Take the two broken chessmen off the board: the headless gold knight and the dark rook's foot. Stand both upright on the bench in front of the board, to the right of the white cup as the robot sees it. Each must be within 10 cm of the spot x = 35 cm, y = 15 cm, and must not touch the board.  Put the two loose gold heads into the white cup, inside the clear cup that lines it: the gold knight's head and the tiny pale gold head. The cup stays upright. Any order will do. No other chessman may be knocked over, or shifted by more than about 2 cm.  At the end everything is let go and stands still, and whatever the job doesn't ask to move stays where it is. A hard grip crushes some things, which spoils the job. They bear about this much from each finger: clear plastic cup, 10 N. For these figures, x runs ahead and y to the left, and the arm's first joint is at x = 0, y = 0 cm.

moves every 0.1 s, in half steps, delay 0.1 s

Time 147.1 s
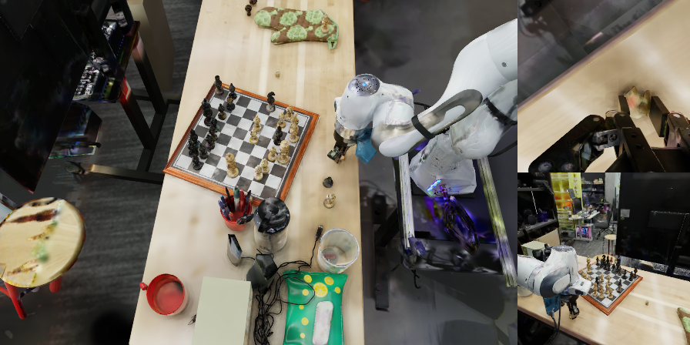C563 R558774403500600500436500423027e656640394

R504416499
R503404499
R504420499
R506442500
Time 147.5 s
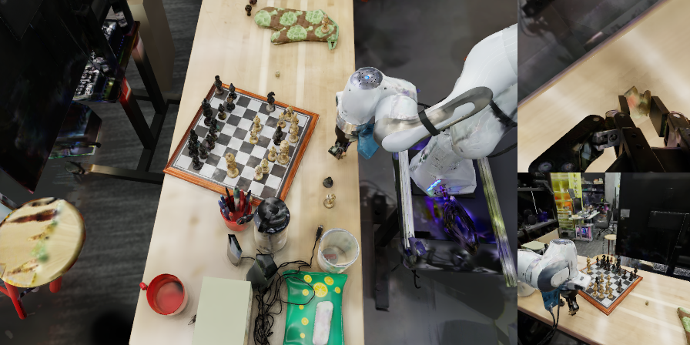C563 R557766403499600500436500423027e661641393

R508464501
R506474500
R507480498
R504482499
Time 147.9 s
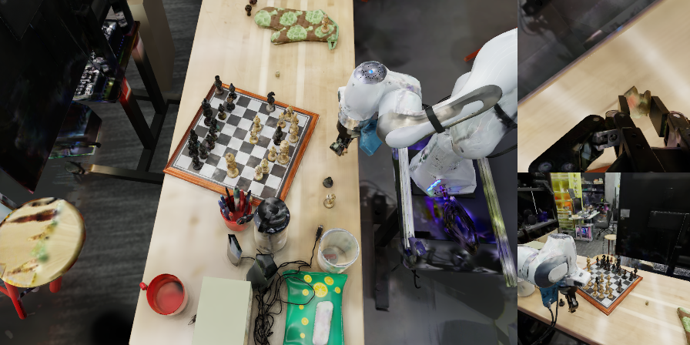C563 R558763403499600500436500423027e665643392

R503486499
R501492498
R500496500
hold
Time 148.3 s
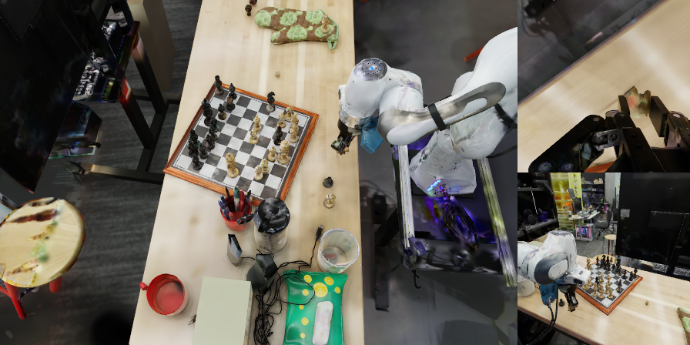C563 R558761403499600500436500423027e666643393

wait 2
R497492476
R493484451
R488474427
R487466412
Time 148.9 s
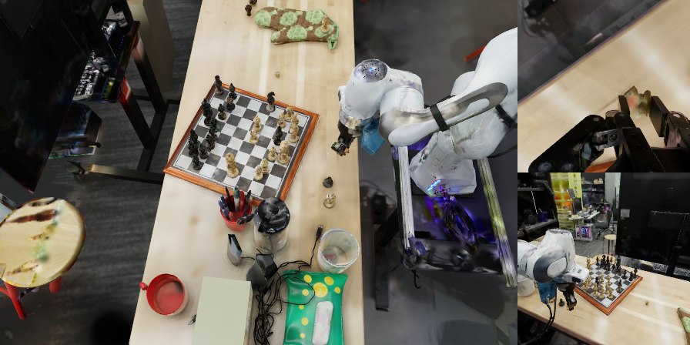C563 R558759399500600501437501422027e667643393

R485464403
R487464399
R487464399
R487466399
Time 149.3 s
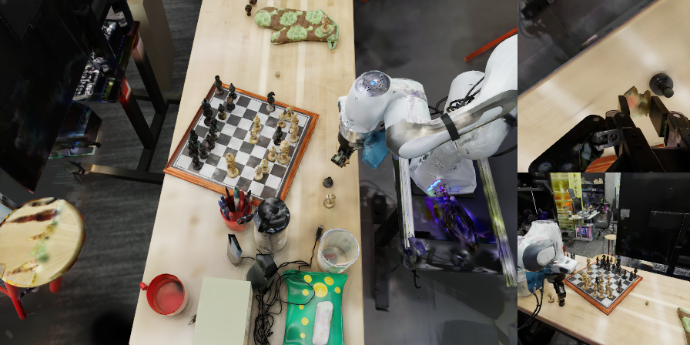C563 R556753384499600502437501422027e668644394

R486468401
R487470399496504499490
R485472398495504496490
R484474396495504496490
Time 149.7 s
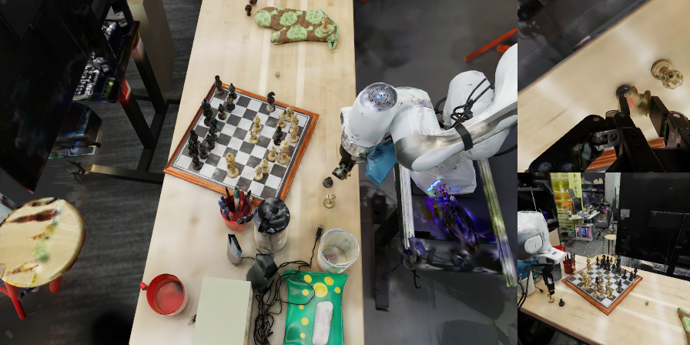C563 R554747373498600503437501422027e668644393

R482474393495504496490
R483476391494504494490
R484476389494502494490
R484476389494502494490
